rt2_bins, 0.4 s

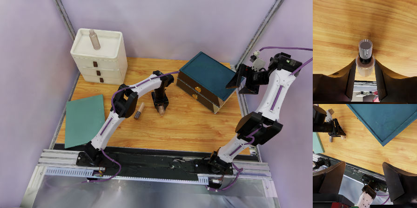R 313 -359 302, 45 45 -77, 6 -88 -48, 85. L 332 -19 19, -7 -5 -100, 28 -96 2, 36. Camera -182 6 949, 51 1 -86, 5 -100 3

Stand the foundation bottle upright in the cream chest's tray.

0 128 128 128 128 128 128 1 137 152 168 102 94 117 255
